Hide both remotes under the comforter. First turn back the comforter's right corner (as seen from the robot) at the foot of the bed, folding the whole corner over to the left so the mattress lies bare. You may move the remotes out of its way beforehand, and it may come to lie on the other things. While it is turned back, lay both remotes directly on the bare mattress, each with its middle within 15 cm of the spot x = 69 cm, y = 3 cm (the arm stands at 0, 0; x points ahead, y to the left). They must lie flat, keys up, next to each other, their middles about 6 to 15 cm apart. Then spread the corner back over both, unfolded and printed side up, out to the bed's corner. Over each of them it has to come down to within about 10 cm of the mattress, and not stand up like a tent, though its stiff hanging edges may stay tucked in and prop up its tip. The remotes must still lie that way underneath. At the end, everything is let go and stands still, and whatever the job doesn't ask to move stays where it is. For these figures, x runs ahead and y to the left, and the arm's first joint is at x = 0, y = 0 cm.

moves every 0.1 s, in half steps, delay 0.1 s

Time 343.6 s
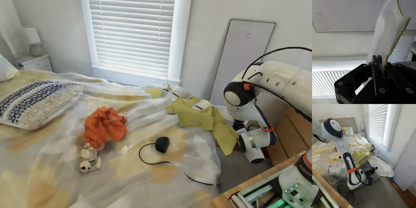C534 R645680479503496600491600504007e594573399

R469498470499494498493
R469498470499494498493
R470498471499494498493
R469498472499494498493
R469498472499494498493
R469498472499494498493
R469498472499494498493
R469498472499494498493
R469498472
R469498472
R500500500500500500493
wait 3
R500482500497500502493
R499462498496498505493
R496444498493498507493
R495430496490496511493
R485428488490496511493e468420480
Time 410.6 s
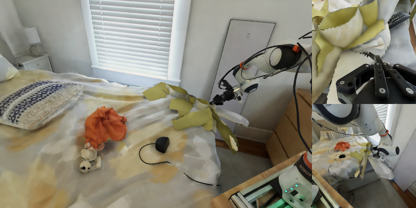C534 R602668501418557502508509599000e645550411

R474526504497496469500
R465538508497496457500
R459542507494496449500
R463536504495498454500
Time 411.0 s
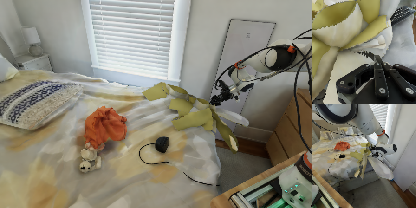C534 R598672502425566500507508599000e640550411

R470528505496498463500
R482518504497500476500
R487510506496502486500
R492506505497504492500
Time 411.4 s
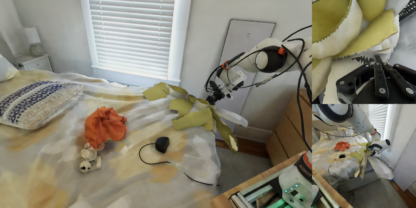C534 R592676502437577498506508599000e629550411

R488502507498504497500
R482502509
R479502508
R473500510
R467498511
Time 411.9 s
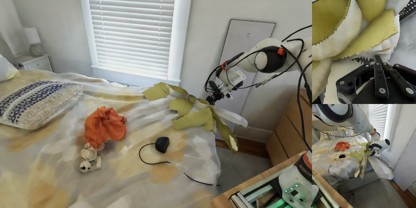C534 R592676502437578497507509599000e629550411

R467498511
R470498512
R473498510
R473500510
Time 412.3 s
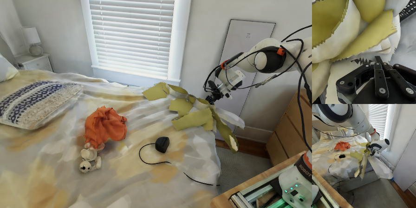C534 R591676502438578498507509599000e628550411

R475500509
R475500509
R476498508
R477498505
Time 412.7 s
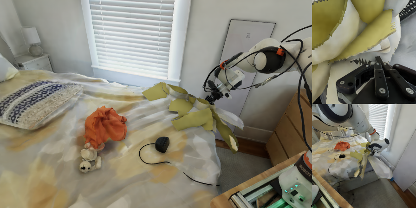C534 R590676503438579497507509599000e628550411

R479498504
R480498503
R480498503
R480498503
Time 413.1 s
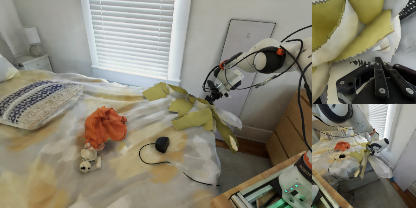C534 R590676503439579498508509599000e628550411

R482498502
R482498502
R482498502
R482498502
R482498502
R482498502
R482498502
R484498501
R484498501
R484500501
R497498499
R512496500
R524492501502496499500
R535488504503492498500
R541478517510480496500
R543470527516468495500
R536474532520458494500
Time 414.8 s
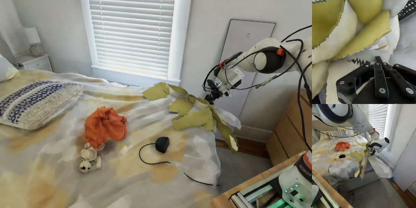C534 R591674505440580497503506600000e628551411

R527484532523454495500
R518502529523456495500
R514516522521460496500
R513522518517466497500
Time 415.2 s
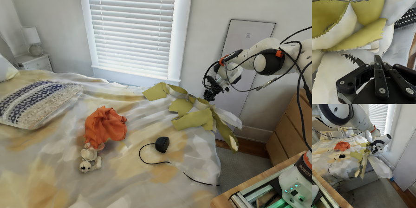C534 R591670510443582495484495599000e629553411

R516520511512474497500
R515516509511478498500
R515514509511478498500
R515512509511476498500
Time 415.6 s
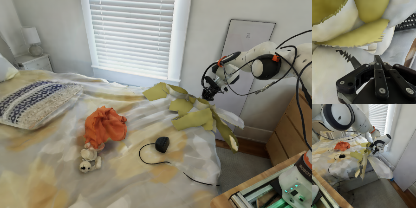C534 R590671512444583494473488595000e629558412

R514512510512474497500
R515512509510478496500
R519512504506486499500
R522510501502490499500
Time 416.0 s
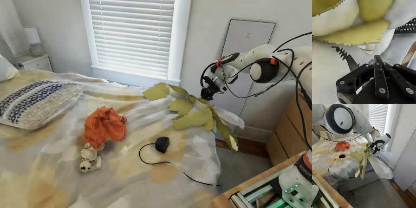C534 R589672514445583494464483592000e628562412

R524510497502492499500
R526508496499494498500
R527506495
R526504496
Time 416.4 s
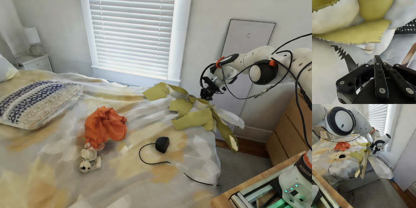C534 R589673515446584493462483591000e628563412

R520502497
R511502498
hold
R494500499
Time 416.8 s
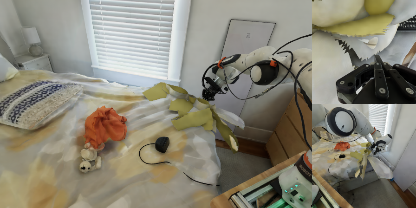C534 R592673514446584492461483590000e630564412

R494500499
R494500499
R494500499
hold
hold
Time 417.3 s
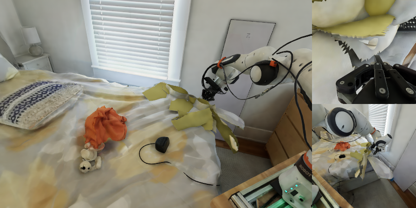C534 R591673514446584492460483590000e630564412

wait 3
R495506496
R487514491
R481518488
R477518486
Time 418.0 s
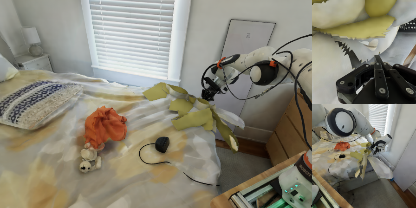C534 R590674513446584491460484590000e629564412

R482516490
R484510489
R486504490
R489500490
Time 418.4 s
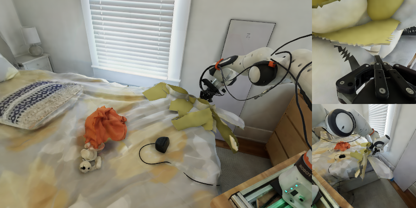C534 R587676512446584491459484590000e628565412

R488498489
R483494485
R483492485
R485490483
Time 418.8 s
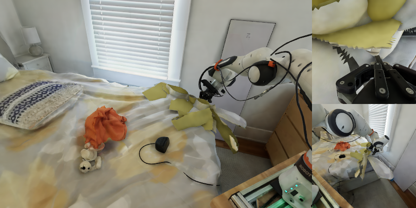C534 R587677512447584492460484590000e627564412

R488490484
R489490486
R489490486
R489490486
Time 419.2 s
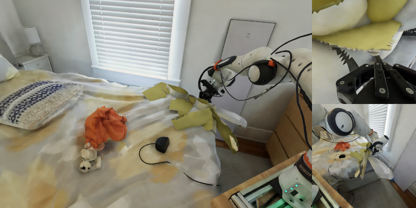C534 R586677511447585492460484590000e627563412

R489490486
R492494486
R493498488
R493504488
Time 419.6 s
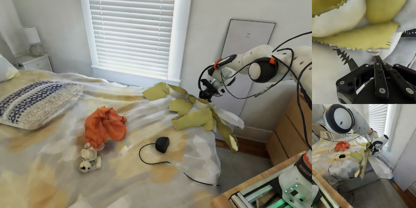C534 R586675511447584493461483590000e626561411

R495506489
R496508490
R496508490
R496508493
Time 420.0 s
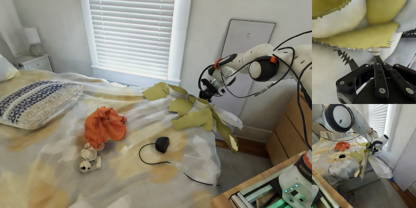C534 R585675510446584493461483591000e626559411

R497508495
R496504498
hold
hold
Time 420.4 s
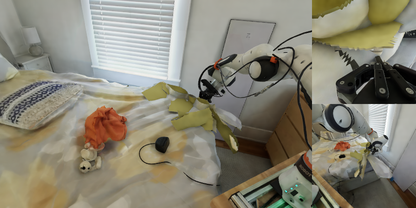C534 R585676510446584492461483591000e626560411

hold
R492502498499498506500
R486500497496496509500
R485500495496496512500
R481500496493496516500
R476502496493498519500
R476504496493498516500
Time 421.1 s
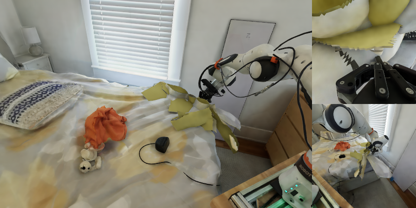C534 R584675509444582491460483590000e627560412

R480506498496498512500
R480506498496498509500
R480506498498498508500
R481506500497498507500
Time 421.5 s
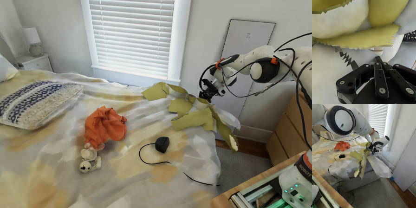C534 R584674509441580489461483590000e629562412

R481506500497498507500
R481506500497500507500
R483506499499500506500
R483506499
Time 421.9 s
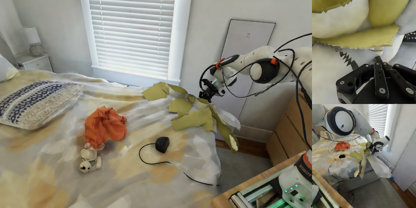C534 R584674509441580489460483590000e629563412

R483506499
R481506500
R483506499
R483506499
R483506499
R496504505496500509500
R510500508492502514500
R522498512491502515500
R531498516491502515500
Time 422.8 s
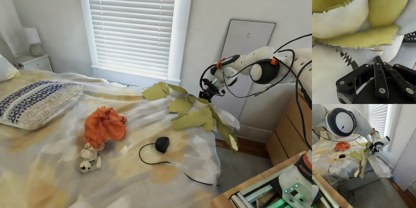C534 R584674508439578487460484590000e630564412

R537500522491504513500
R535502525495506508500
R535502533498508504500
R536500534498508501500
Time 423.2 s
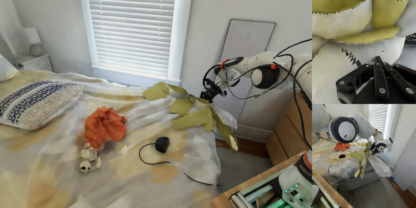C534 R585673507433572482460485590000e633571412

R539498537498508501500
R544498536498508501500
R548502536498510501500e531606478
R546506532500510500500
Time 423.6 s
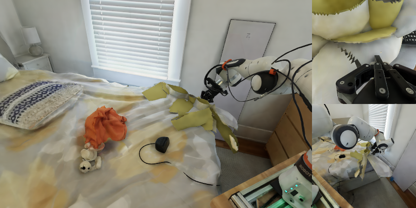C534 R587672508431570480460486591000e635577411

R540508527501508497500
R531508523502506496500
R527504521501506494500
R527502521501506494500
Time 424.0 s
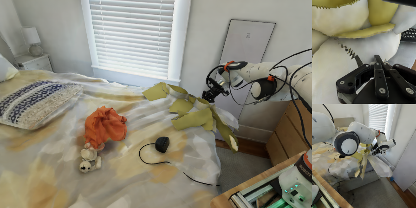C534 R589672509430568481461486591000e637584410

R527502521501506494500
R527500521501504494500
R522494519504502495500
R512488519
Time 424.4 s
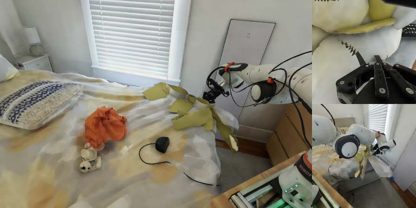C534 R591674510430569482464487592000e638587409

R504486514
R498488508
R495496503
hold
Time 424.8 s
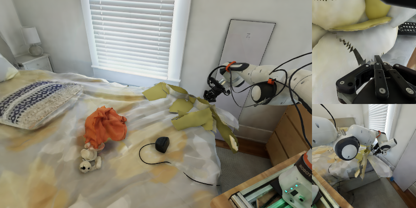C534 R592673512431571484464486592000e639589409

hold
hold
hold
hold
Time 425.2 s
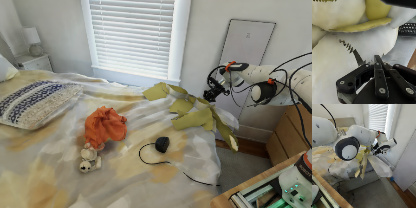C534 R592673512431571484464486592000e639588409

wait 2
R513496490493512504500
R523490481486526511500
R535480469478536518500e525322529
R543464456474544523500e536310524
R537468446474532519500
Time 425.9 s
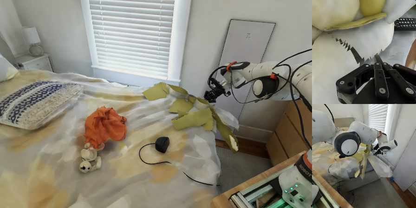C534 R594672515427568490474486596000e640581410

R532498412468528517500
R518522401468526517500
R512508429476528515500
R510488459487522510500
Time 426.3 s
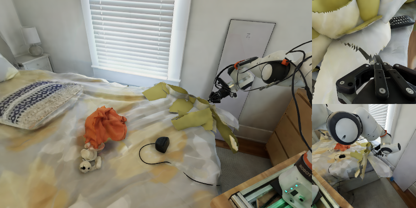C534 R600671508421560493489498599000e645566412

R514474473493518507500
R513472480494518506500
R514472484495520508500
R517476485494520509500
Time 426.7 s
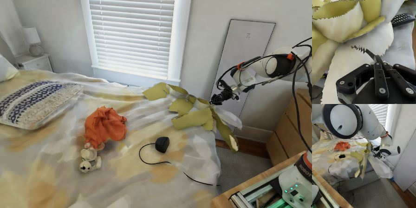C534 R601670504418557495497504600000e647560412

R519478486494520509500
R519480488494518506500
R515482493496516505500
R511482498499512503500
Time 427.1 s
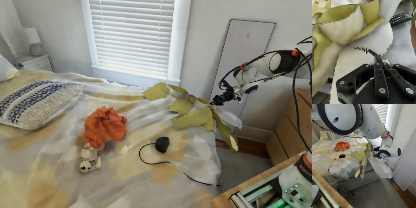C534 R603669502416554499503508600000e649556412

R506484501501510502500
R505484504501508502500
R505486504503508501500
R508486505503506501500
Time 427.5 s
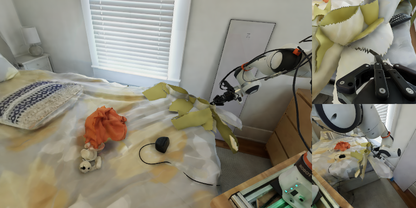C534 R603669502416554500505509599000e649555411

R507488503
R506492501
R504496500
R503502498
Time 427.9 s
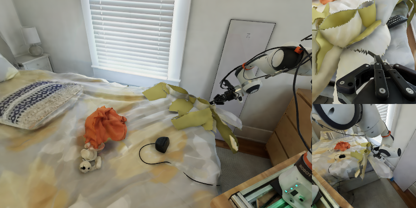C534 R604667502415553502508508599000e649552411

R502504499
R502504499
hold
hold
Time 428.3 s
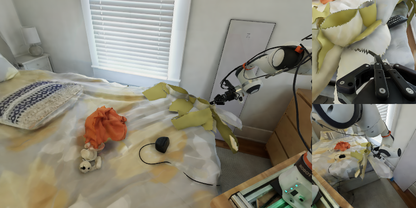C534 R604667502415553502508508599000e649551411

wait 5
R516460492500508488500
R536418482500514477500
R554380462499522468514
R562354440498526463506
R543384437496520474529
